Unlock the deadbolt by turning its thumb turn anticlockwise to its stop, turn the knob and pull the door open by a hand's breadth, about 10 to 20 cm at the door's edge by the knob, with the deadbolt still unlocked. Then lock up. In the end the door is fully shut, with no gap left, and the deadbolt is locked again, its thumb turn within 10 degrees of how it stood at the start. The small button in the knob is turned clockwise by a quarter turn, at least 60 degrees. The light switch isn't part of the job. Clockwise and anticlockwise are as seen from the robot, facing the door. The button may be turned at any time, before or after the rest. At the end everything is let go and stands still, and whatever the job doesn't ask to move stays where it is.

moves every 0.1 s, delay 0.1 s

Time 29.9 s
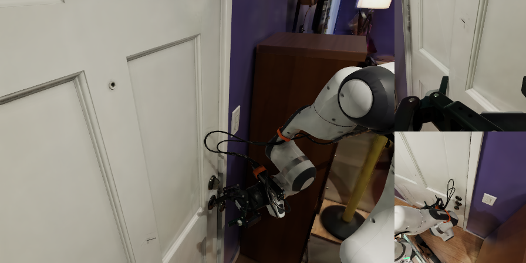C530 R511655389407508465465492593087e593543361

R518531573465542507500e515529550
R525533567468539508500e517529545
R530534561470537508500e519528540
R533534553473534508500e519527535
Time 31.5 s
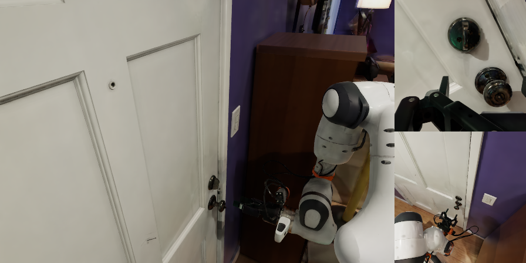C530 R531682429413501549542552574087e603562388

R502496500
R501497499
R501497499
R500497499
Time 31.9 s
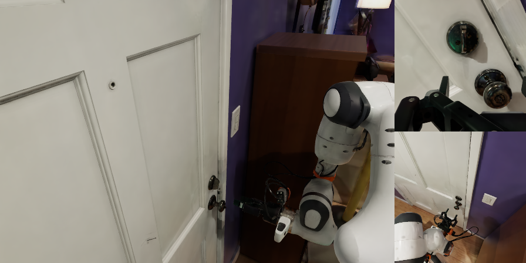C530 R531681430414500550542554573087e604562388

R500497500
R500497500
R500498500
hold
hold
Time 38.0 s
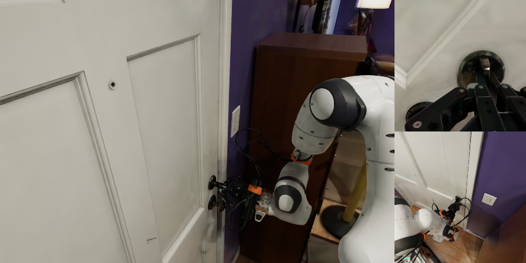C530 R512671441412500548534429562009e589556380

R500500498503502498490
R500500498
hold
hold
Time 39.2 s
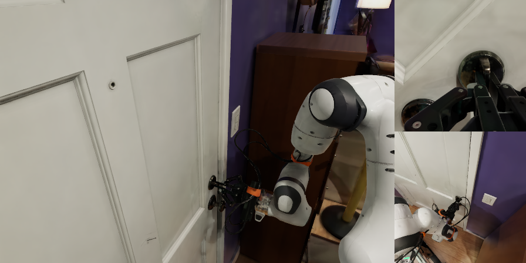C530 R512671441413500550534426558015e589555380

R501501500500499500540
R507503497495499502540
R514504493491499505540
R517512491484500509540
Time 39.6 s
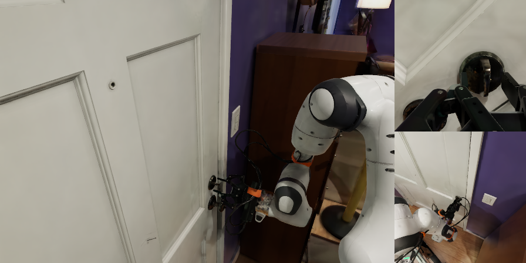C530 R513671440413500550534427559050e589555380

R518520492478500513532
R515532495475500515524
R511543498473500516515
R505550502474500516506
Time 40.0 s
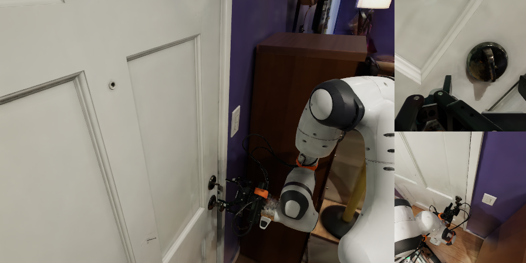C530 R518675436413501550540442571085e590558383

R500551507476500515500
R497546510480500514500
R494540512482500513500
R494533512483500512500
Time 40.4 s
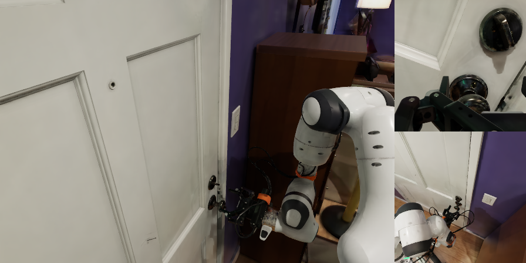C530 R519687435413501550546463581087e591567392

R494527511485500510500
R494522511487500509500
R494518510489500508500
R495513508491500507500
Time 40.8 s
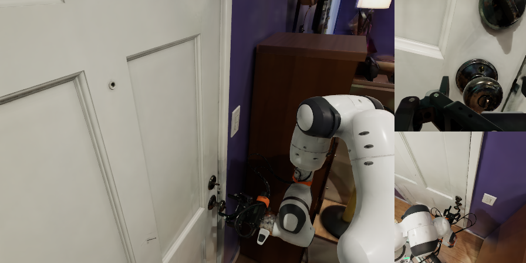C530 R518694436413502550548477584087e591574396

R495512508490500508500
R494512508487500509500
R493513508485500511500
R493513508485500510500
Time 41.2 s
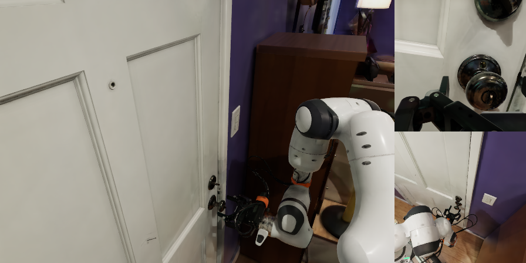C530 R517696437413501550549486586087e591576398

R495512508489500508500
R496510507492499505500
R497509507495499504500
R497507506496500503500
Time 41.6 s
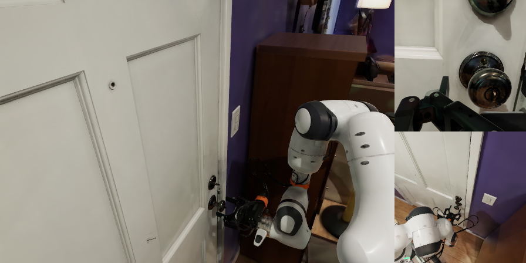C530 R516697437413501550550496587087e592578399

R498507506496500503500
R498507506496500503500
R498507505497500502500
R499506504
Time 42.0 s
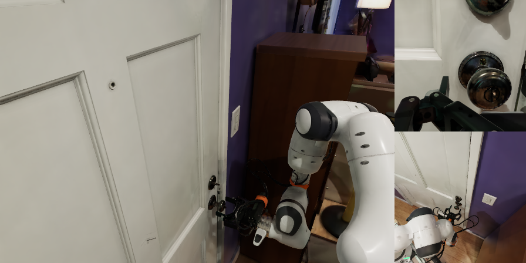C530 R516698438413500550550498587087e592580400

R499504502
R499502500
hold
hold
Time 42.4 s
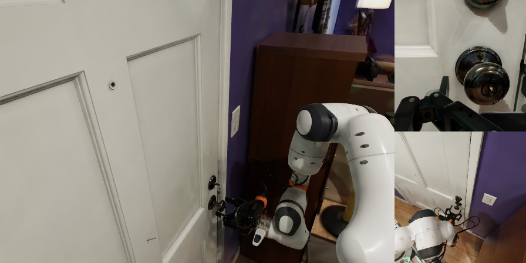C530 R515699439413500550550500587087e594582401

hold
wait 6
R500498500500500499460
R500498500500500499460
R500498500500500499460
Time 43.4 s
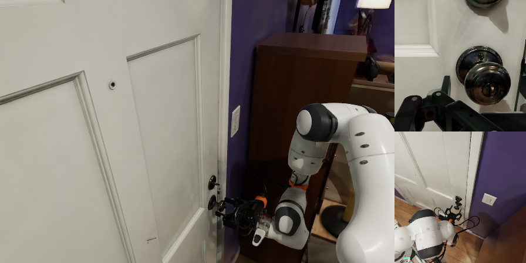C530 R515700439413500550550500587079e594582401

R500498500500500500460
R500498499500500500460
R500499499500500500460
R500499499500500500460
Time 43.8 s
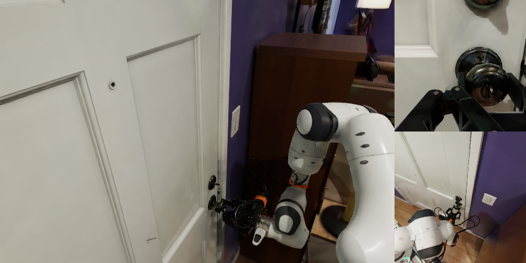C530 R515699439413500550550500587053e594581401

R500499499500500500460
R500499499482500510460
R500499499464500521490
R500499499450500529490
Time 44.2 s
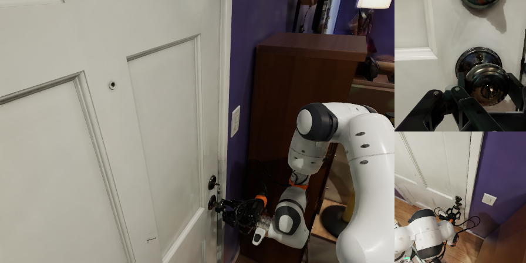C530 R515699439413500550549510586053e594581401

R500499499443500533490
R500499499451500529490
R500498500461501524490
R502498499476501516490
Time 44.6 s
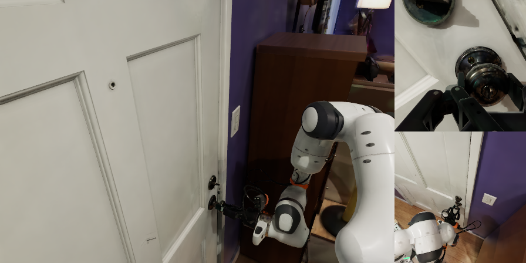C530 R515700439413502549540562568053e598581401

R504498498487502511490
R510498495494503507490
R516497491496504505490
R526497484498505505490
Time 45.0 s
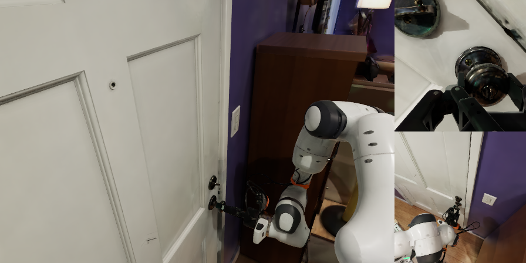C530 R516700438413503549535574558053e600581401

R535497478498506505490
R543497472499508504490
R548497468500508503490
R540497473501507502490
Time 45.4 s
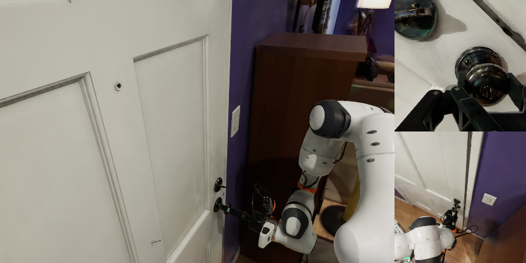C530 R522700434415502553535576554053e604581401

R537497474501506502490
R531497477502505501490
R526497481502505501490
R519497486502504501490
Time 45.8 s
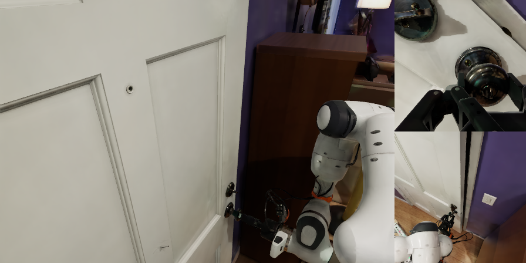C530 R533700427418502558538577551053e609581401

R516497488502503501490
R514497490502503501490
R512497490502503502490
R512497491502503502490
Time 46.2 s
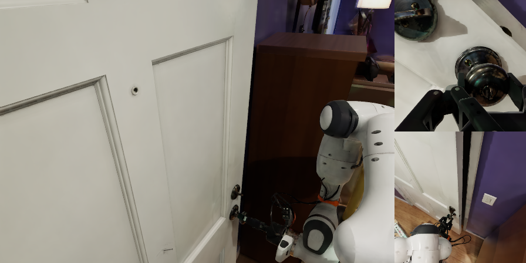C530 R537700424420503559539577550053e611581400

R512497491503503502490
R512497490503503502490
R513497490503503502490
R512497491502503502490
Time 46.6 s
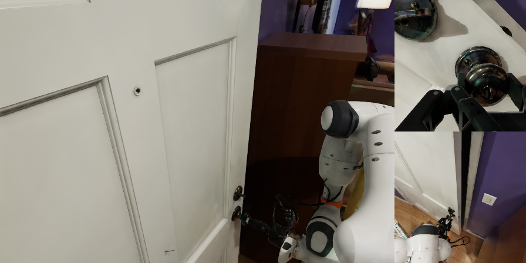C530 R539700422420503560540577550053e612581400

R510497493502503502490
R507497495502503502490
R505497496503502502490
R504497497503502502490
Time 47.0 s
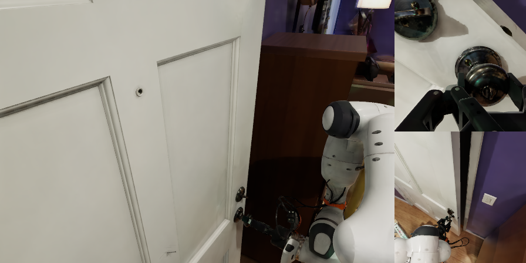C530 R541700420421503561541577549053e613581400

R504497498503502502490
R503497498502502503490
R503497498502502503490
R502497499501501502490
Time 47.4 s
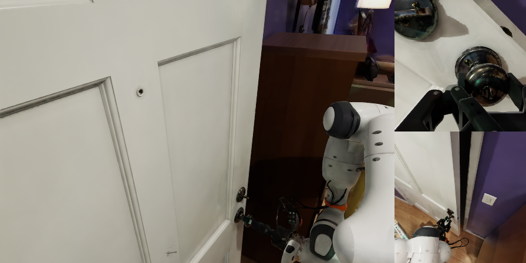C530 R542700420421502562541576550053e614582400

R500497500
R499497501
R497497502
R497497502
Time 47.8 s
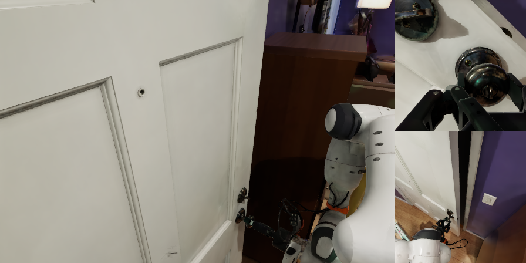C530 R542700419422501563541577550053e616584401

R497497502
R497497502
R493497506
R489497509501498500490
R481497516501497500490
R473497523501495500490
R463497530501494501490
R456497535500492501490
R452498537499492501490
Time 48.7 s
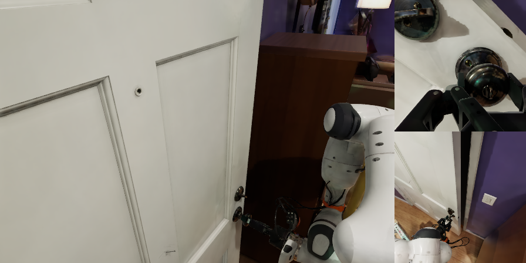C530 R539700422421500561540576552053e614584401

R451498536499492500490
R454498533498493500490
R460498528498494500490
R470498521498495500490
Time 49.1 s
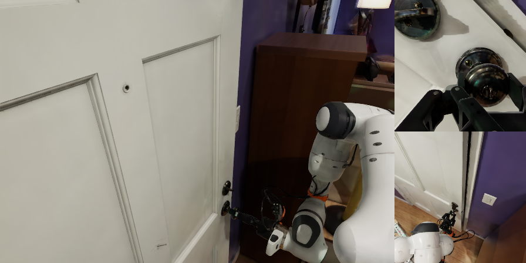C530 R527699431417499555536575555053e608583402

R476498516497496501490
R481498513497497501490
R484498511497498501490
R484498510497499501490
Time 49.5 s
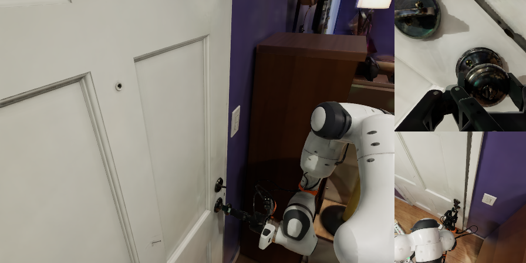C530 R521699435415499552534575557053e605583402

R484498511497499501490
R483498511497499501490
R482498512497499501490
R482498512497499501490
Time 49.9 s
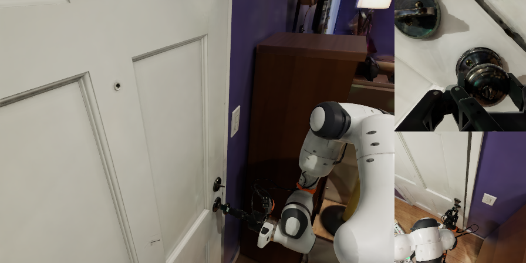C530 R520699436414499551533575557053e604583402

R482498512497499501490
R484498511497499501490
R486498510502500498490
R488498508508500495490
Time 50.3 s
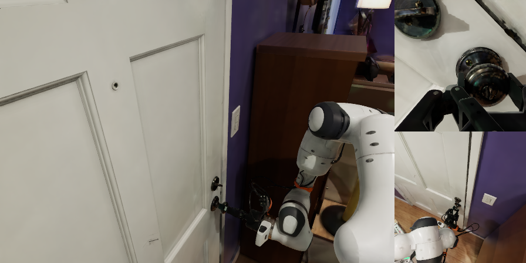C530 R518699437413500550533575558053e603583402

R489498507526500485490
R491498507542501475490
R491498506553501469490
R492499505557501467490
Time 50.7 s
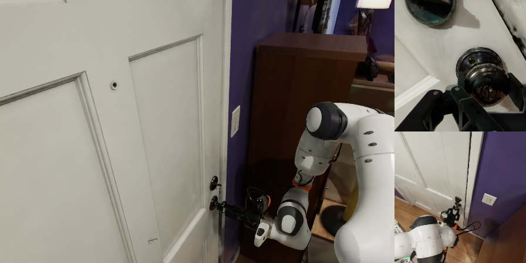C530 R517699438413499549542551575053e601583402

R493499504541501476490
R493499504524501485490
R493500503511501492490
R494500503505501496490
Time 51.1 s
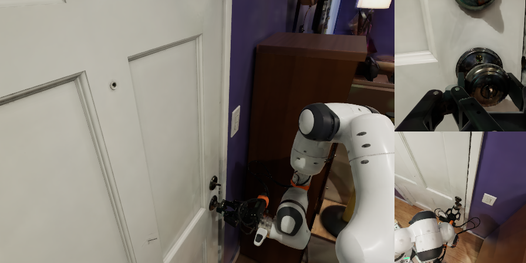C530 R516699438413499549549509587053e596582401

R494500503503501497490
R494500503502501498490
R494500503
R495500503
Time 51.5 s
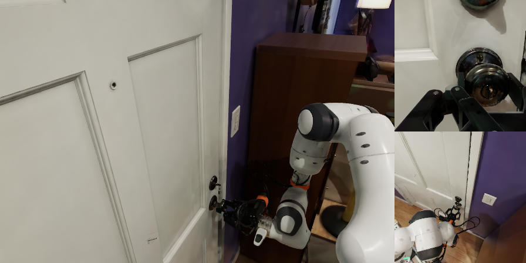C530 R516699438413499549549505587053e595581401

R496500502
R498500500
hold
hold
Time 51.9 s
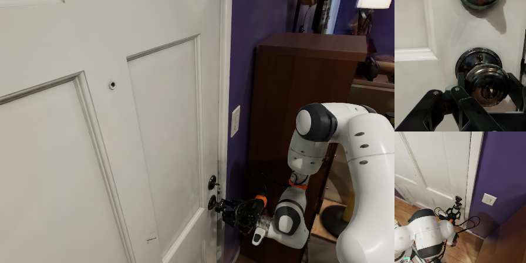C530 R515699439413500550550504587053e593581401

hold
R499500500499500500514
R499500500499500500512
R499500500499500500512
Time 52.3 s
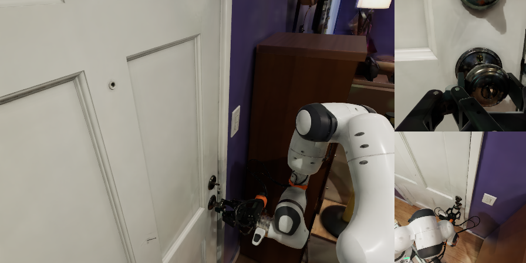C530 R515699439413499550550504587056e593581401

R501503499499500499507
R513507497499501498500
R521509495500501497500
R524509493501501497500
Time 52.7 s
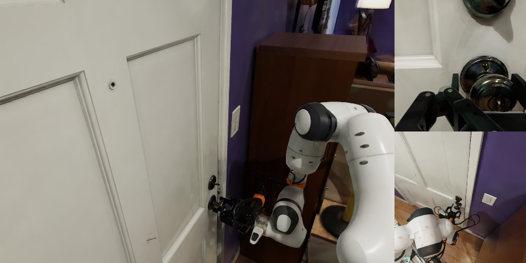C530 R513697439413498549549503587065e592580400

R524507492501501497500
R521504491
R518502491501500499500
R517500491
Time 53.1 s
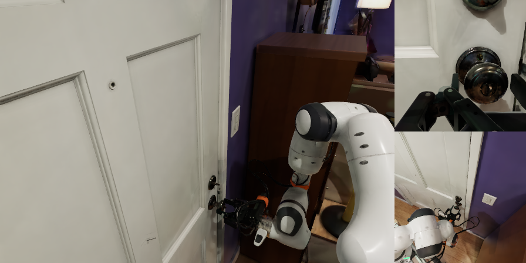C530 R517699438413500550550501587065e593580400

R518500491
R519500491
R517500492
R515500493
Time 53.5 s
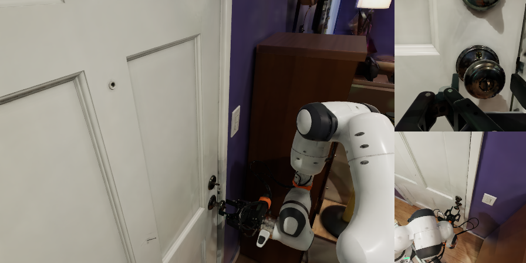C530 R519699437413500550550501587065e594580400

R512500494
R510500495
R510500495
R510500495
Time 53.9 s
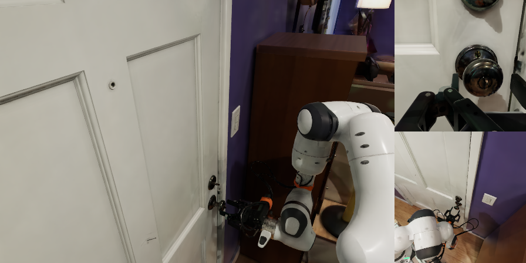C530 R520699436413500550550500587065e594580400

R509501496
R507501498
R503501499
hold
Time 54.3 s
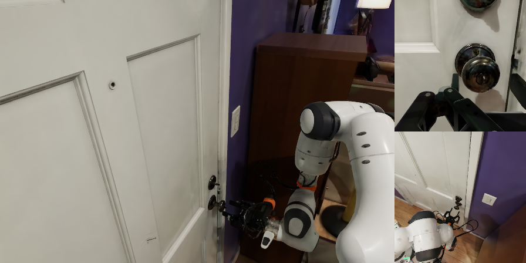C530 R523699435413500550550500587065e596580400

R498500500
R498501500
R498501500
R498501500
R498501500
R498501500
R498501500
R498501500
R498501500
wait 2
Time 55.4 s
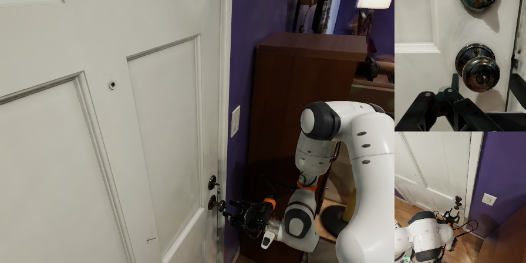C530 R523699435413500550550500587065e596580400

hold
R500501501500500500460
R499501501500500500460
R499501501500500500460
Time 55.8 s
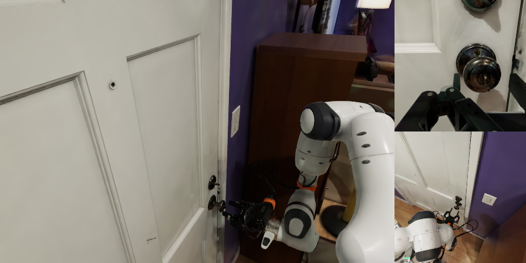C530 R522699435413500550550500587058e596580400

R499501501500500500460
R499501501500500500460
R499501501500500500466
R500502501500500500475
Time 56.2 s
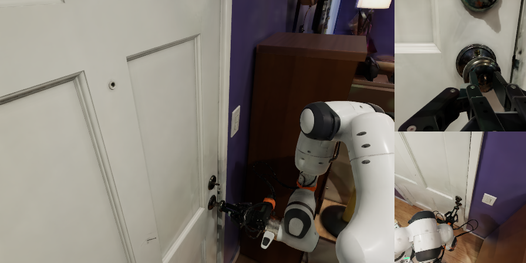C530 R522699435413500549549500587020e596580400

R500502500500500500485
R500502500500500500494
R500502499500500500495
R500502499479500511495
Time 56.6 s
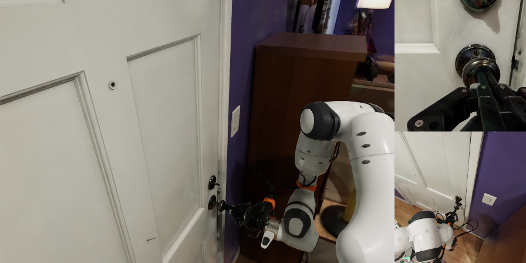C530 R522699435413500550550500587004e596580400

R500502499459500523495
R500502499442500533495
R500502499434500538495
R499502499430500540495
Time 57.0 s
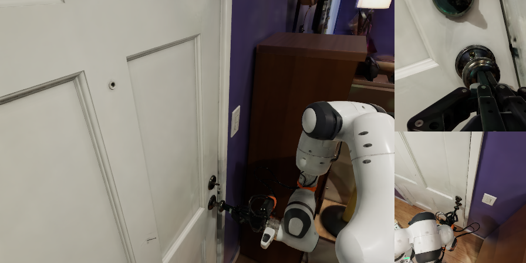C530 R522699435413500550545542579004e599580401

R499501499429499541495
R499501499433499539495
R499501498437499536495
R499501498456499525495
